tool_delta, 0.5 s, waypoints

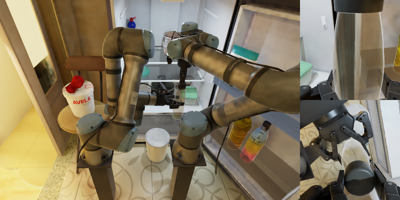R 186 522 845, 1 100 1, 20 -1 98, 46. L 194 638 844, 93 25 27, 28 0 -96, 64. Camera 878, 1 60 80, 100 -2 0

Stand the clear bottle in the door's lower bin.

R501500502500500500459 L499499500500500499460
